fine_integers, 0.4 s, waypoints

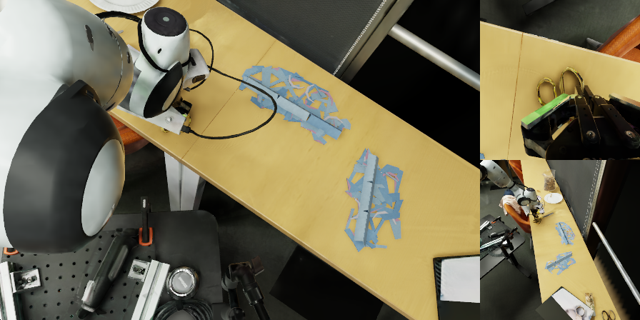R 581 -152 17, 2 5 -100, 37 93 6, 9. Camera 156 -197 852, 34 -16 -93, -5 -99 15
58063,-15175,1725,5886,30765,899,851

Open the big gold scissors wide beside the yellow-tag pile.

59026,-12940,1771,10107,29579,1231,0
